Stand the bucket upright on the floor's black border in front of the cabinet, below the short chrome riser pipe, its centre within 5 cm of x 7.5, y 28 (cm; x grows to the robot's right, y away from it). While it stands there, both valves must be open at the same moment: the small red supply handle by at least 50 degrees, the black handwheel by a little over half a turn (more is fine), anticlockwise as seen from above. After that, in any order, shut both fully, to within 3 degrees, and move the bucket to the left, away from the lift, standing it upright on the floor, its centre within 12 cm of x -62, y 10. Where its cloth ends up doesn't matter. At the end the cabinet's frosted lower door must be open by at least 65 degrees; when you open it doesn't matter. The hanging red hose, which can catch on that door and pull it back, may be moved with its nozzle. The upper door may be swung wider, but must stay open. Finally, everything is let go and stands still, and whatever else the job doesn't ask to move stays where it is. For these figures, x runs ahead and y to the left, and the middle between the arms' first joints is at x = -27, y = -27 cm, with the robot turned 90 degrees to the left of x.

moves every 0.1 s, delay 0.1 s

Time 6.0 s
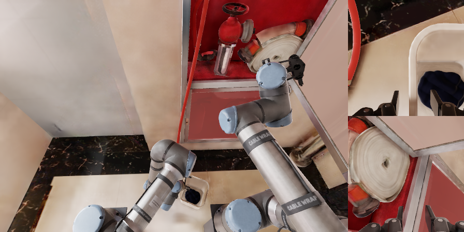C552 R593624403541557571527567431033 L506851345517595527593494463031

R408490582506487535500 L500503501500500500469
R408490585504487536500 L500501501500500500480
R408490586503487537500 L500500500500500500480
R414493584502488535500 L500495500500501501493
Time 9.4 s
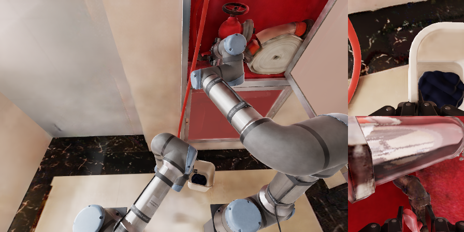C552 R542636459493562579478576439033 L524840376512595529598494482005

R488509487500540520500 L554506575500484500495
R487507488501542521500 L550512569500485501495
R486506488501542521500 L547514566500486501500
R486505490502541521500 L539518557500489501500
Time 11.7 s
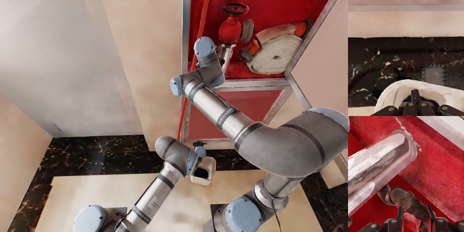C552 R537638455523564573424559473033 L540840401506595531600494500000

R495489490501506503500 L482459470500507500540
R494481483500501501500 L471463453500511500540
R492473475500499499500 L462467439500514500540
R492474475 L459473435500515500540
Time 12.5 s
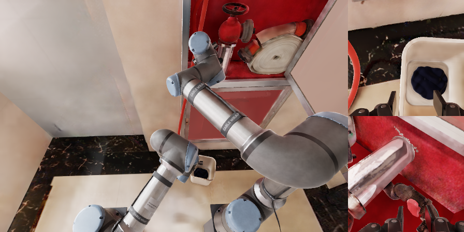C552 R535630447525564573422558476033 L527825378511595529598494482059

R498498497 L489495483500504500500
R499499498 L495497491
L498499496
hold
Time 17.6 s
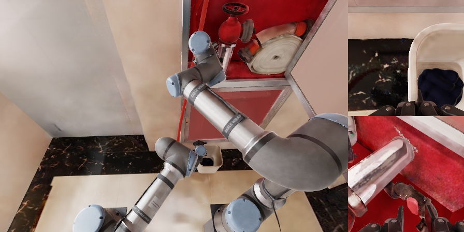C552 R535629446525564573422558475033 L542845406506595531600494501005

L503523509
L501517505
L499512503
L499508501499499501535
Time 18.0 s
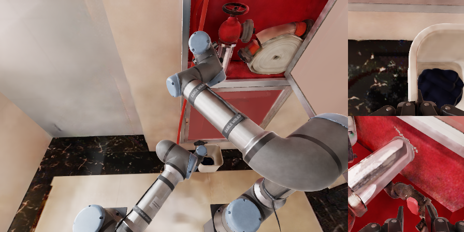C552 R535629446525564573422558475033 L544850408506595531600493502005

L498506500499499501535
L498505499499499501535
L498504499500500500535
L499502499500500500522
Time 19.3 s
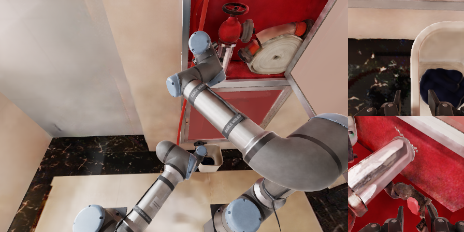C552 R535629446525563573423559476033 L543852408505595531600494503040

R512463492507498475500
R517449491510498465500
R520438490512498458500
R521430498513498456500
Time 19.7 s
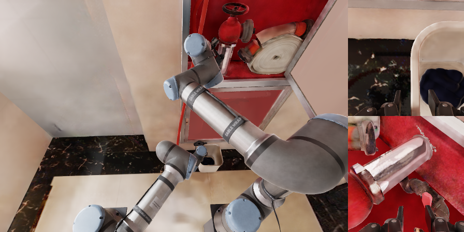C552 R538619444537551578438576480033 L543852408505595531600494503040

R521426506513499455500
R520422524512499457500
R519421540511499459500
R519425550510500464500
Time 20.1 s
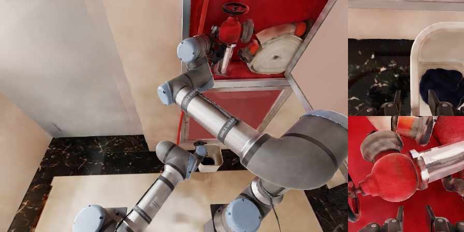C552 R543600448548524584470595490033 L543852408505595531600494503040

R521432557509500468500
R524448557507500476500
R527461556506500482500
R527476550504500488500
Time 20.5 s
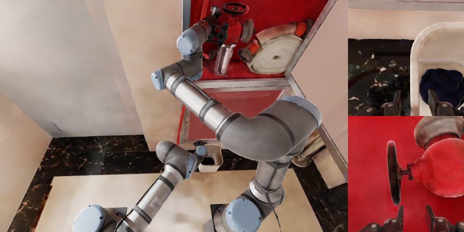C552 R547585462552505585494600498033 L543852408505595531600494503040

R526487544502500493500
R521494534501500496500
R516498525
R510500516
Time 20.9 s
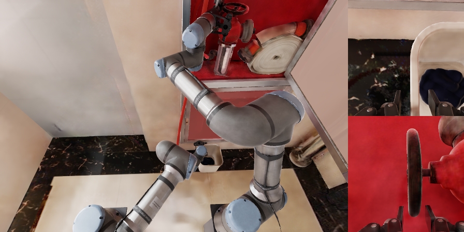C552 R552581472552500586500600500033 L543852408505595531600494503040

R506501510
R503501506
R502501503
R501501502
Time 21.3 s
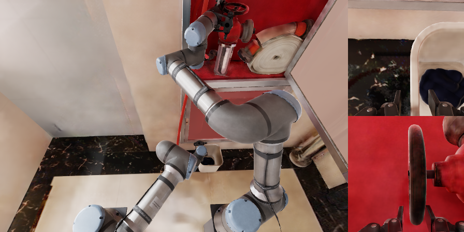C552 R554581474552500586500600500033 L543852408505595531600494503040

hold
hold
hold
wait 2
R498500500500500500487
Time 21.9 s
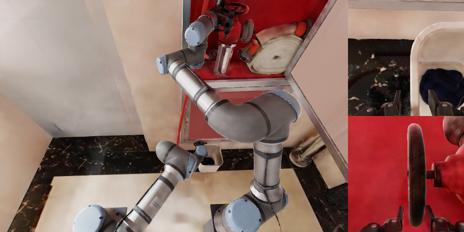C552 R554581474552500586500600500033 L543852408505595531600494503040

R497500502500500500487
R497499502500500500478
R497499501500499500478
R497499500500497500475
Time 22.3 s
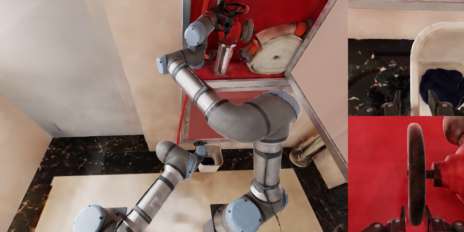C552 R554581475552500586500600500020 L543852408505595531600494503040

R497500498500494500481
R496500495500487500485
R494500493500480500485
R493500490500473500485
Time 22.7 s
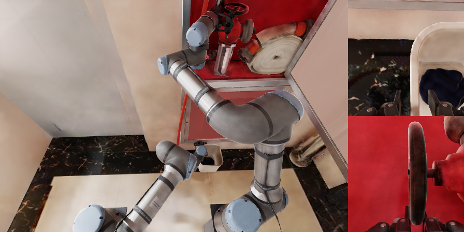C552 R553581474546500589500600500016 L543852408505595531600494503040

R493500487500467500490
R493500484500463500490
R494500481500461500490
R496500480500460500490
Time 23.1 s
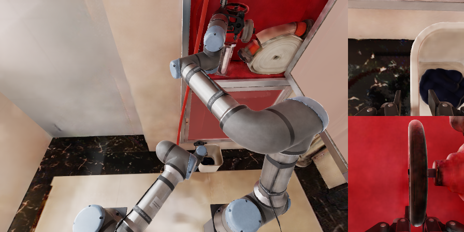C552 R552581471520500598500600500016 L543852408505595531600494503040

R498500479500460500490
R500500478500460500490
R502500478500460500490
R504500479500462500490
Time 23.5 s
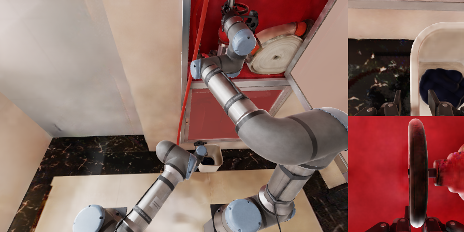C552 R551581467486500599500600500016 L543852408505595531600494503040

R505500481500464500490
R506500485500471500490
R506500488500477500490
R506500492500486500490
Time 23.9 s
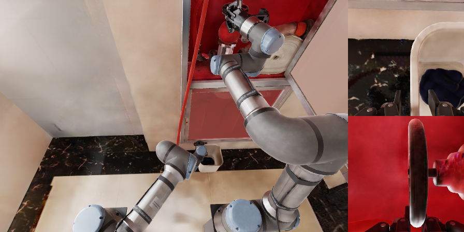C552 R551581463459500591500600500016 L543852408505595531600494503040

R505500495500492500490
R504501497499496500490
R503501499
R503501500
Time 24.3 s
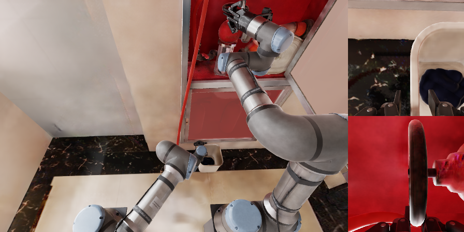C552 R552581462452500588500600500016 L543852408505595531600494503040

R503500500
R503500501
R503500501
R503500501
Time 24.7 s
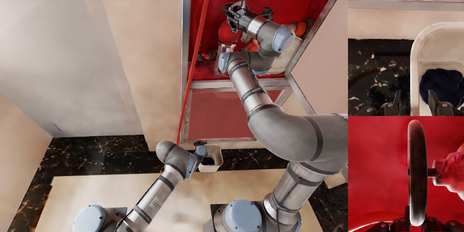C552 R552581462452501588500600499016 L543852408505595531600494503040

R502500500500501500514
R502500499500501500512
R500500502500509500512
R499500506500517500512
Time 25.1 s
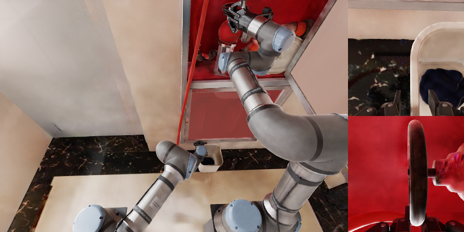C552 R552581462452501588500600499016 L543852408505595531600494503040

R498500515501533500512
R496498514501534500500
R496498519501545500500
R497498514501540500500
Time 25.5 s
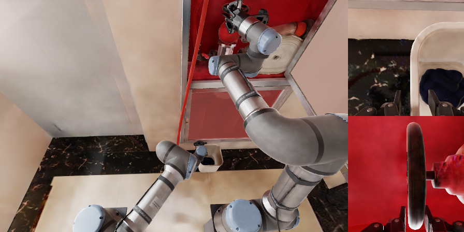C552 R552581466476501597500600499027 L543852408505595531600494503040

R501498518501550500500
R501499513500542500500
R504499518500553500500
R504500517500550500492
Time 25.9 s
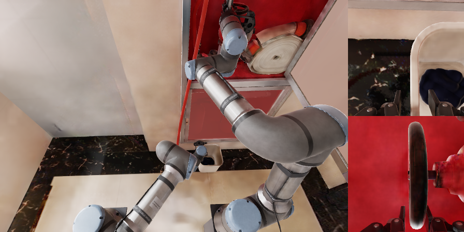C552 R552581471513500599500600500028 L543852408505595531600494503040

R505500515500547500492
R503500509500534500483
R501500505500522500483
R499500500500508500477
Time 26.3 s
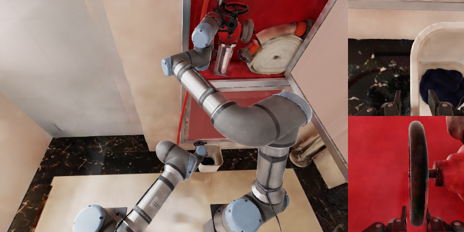C552 R553581474547500588501600499020 L543852408505595531600494503040

R497500498500499500481
R495500494500486500485
R493500490500476500485
R492500486500466500485
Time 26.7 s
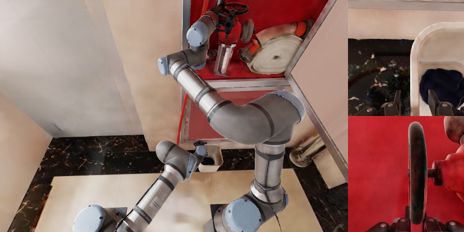C552 R553581474545500589501600499016 L543852408505595531600494503040

R492500483500461500490
R493500480500457500490
R495500478500456501490
R497500476500455501490
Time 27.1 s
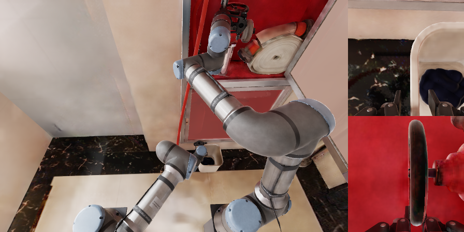C552 R551581470513500599501600500015 L543852408505595531600494503040

R499500475500455501490
R502500476500456501490
R504500476500457500490
R505500480500464500490
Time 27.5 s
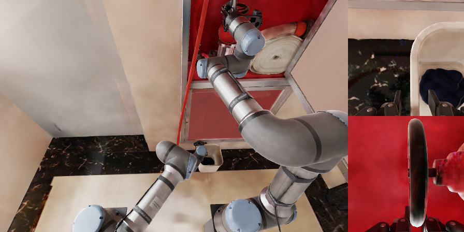C552 R551581465476500597500600500015 L543852408505595531600494503040

R506500484500471500490
R505500489500481500514
R504500493500489500512
R502500499500502500512
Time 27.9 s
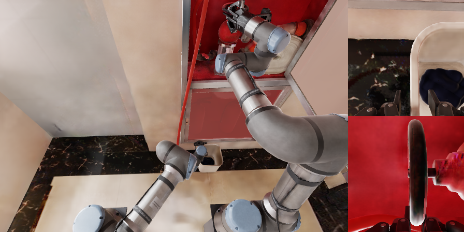C552 R552581462454500589500600500015 L543852408505595531600494503040

R500500505500513500512
R498500515500532500512
R496499514500534500500
R496498519501545500500
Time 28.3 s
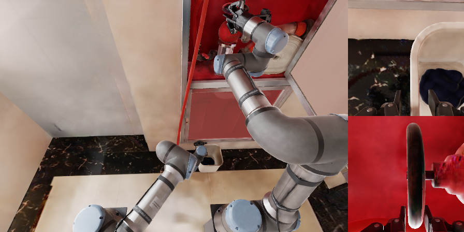C552 R552581465468501595500600499027 L543852408505595531600494503040

R497498514501541500500
R501498518501550500500
R501498513500541500500
R504499518500553500500
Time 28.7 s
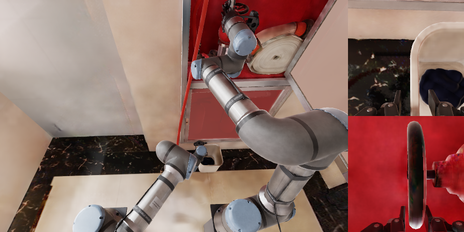C552 R552581469505500600500600500027 L543852408505595531600494503040

R504500517500549500492
R505500516500547500492
R503500510500535500483
R501501505500523500483
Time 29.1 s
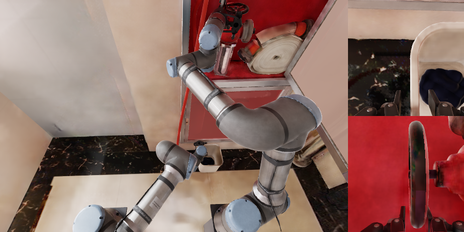C552 R553581474542500591500600500024 L543852408505595531600494503040

R499501500500509500477
R497500497500498500481
R495500493500485500485
R493500489500475500485
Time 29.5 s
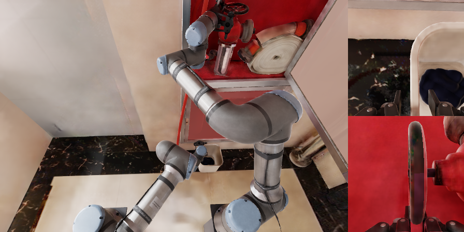C552 R553581474549500587500600500015 L543852408505595531600494503040

R492500486500466500485
R492500483500461500490
R494500480500458500490
R495500478500456500490
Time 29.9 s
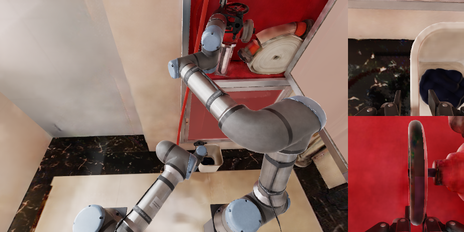C552 R551581471522500598500600500015 L543852408505595531600494503040

R497500477500455500490
R500500476500455500490
R502500476500456500490
R504500476500457500490
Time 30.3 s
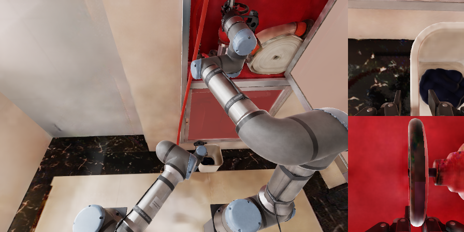C552 R551581467484500599500600500015 L543852408505595531600494503040

R506500479500464500490
R506500483500471500490
R506500488500481500514
R504500493500489500512
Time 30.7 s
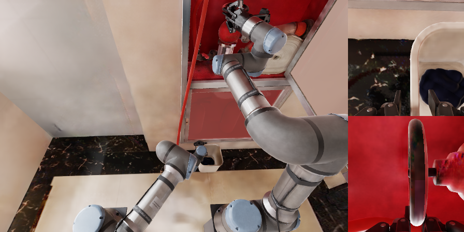C552 R552581462457500590500600500015 L543852408505595531600494503040

R502500500500503500512
R500500505500514500512
R498500515500532500512
R496499514500533500500
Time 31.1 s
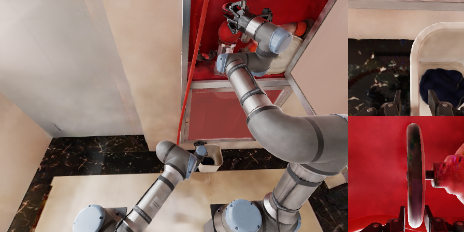C552 R552581463460501592500600499027 L543852408505595531600494503040

R496498519500545500500
R497499514500540500500
R501498519501550500500
R501499513501542500500
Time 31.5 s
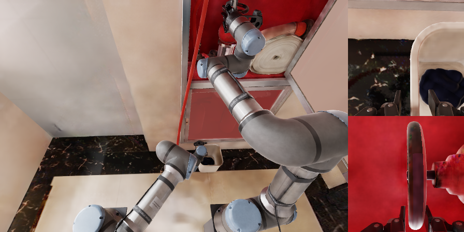C552 R551581468494501600501600499027 L543852408505595531600494503040

R504499519501553500500
R504500517500549500492
R505500515500547500492
R503500509500534500483
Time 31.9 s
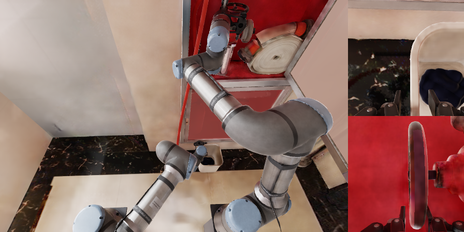C552 R553581473534500594500600500027 L543852408505595531600494503040

R501500504500522500483
R499500500500509500477
R497500498500499500481
R495500494500486500485
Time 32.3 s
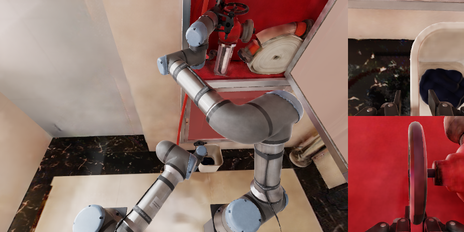C552 R553581474550500587501600500015 L543852408505595531600494503040

R493500490500475500485
R492500486500466500485
R492500483500461500490
R493500480500457500490
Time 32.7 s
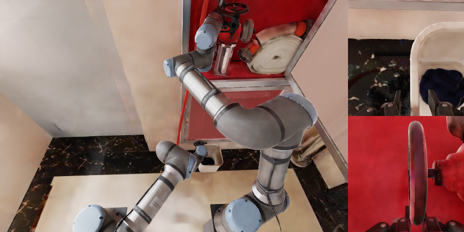C552 R552581472531500595501600500015 L543852408505595531600494503040

R495500478500456500490
R497500476500455501490
R499500475500455501490
R502500476500456501490
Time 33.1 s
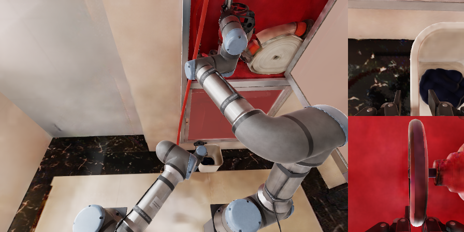C552 R551581468494500600501600500015 L543852408505595531600494503040

R504500476500457500490
R505500480500464500490
R506500484500471500490
R505500489500481500490
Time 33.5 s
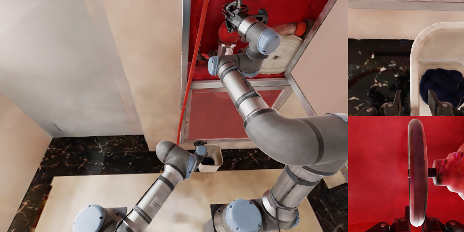C552 R551581463461500592500600500015 L543852408505595531600494503040

R504500493500488500490
R503500496500494500490
R502500498
R502500499
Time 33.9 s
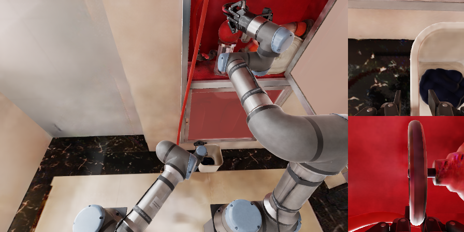C552 R552581461452500588500600500015 L543852408505595531600494503040

hold
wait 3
R501500502500504500490
R500500503500508500490
R499500508500517500490
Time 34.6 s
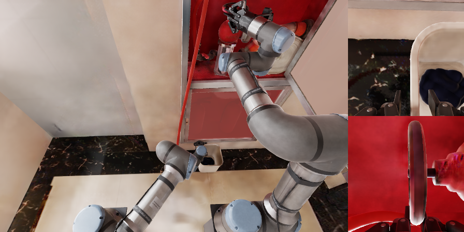C552 R552581461453500588500600500015 L543852408505595531600494503040

R498500511500526500490
R498500515500534500490
R498500517500540500490
R500500518500543500490
